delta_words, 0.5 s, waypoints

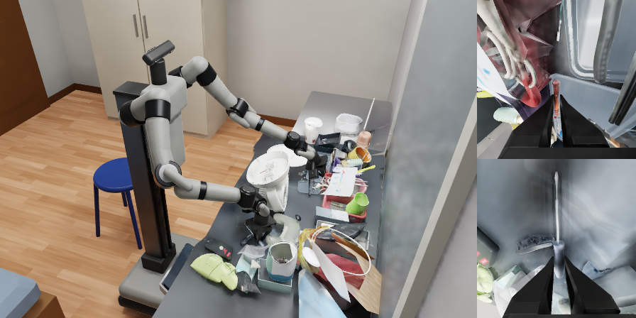R 79 1108 1066, -6 99 -10, 85 11 51, 17. L 410 1106 1480, 54 84 -4, -80 52 30, 10. Camera 1123, 0 56 83, 100 0 0

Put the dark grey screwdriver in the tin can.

R tipaway 0 close 8 L left 2 down 3 near 1 tipaway 0 close 6
